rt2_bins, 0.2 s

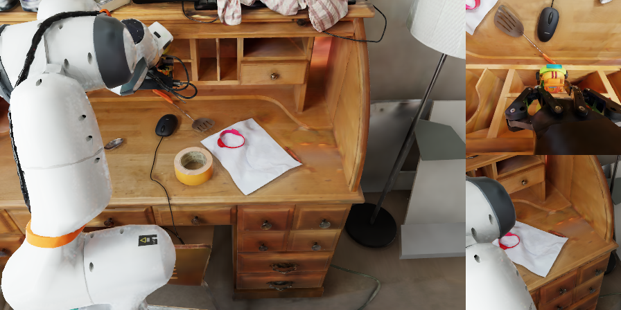R 748 93 218, 65 8 -76, -12 99 1, 51. Camera -277 -248 957, 68 6 -73, 9 -100 0

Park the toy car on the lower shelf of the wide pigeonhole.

0 128 128 128 128 128 128 219
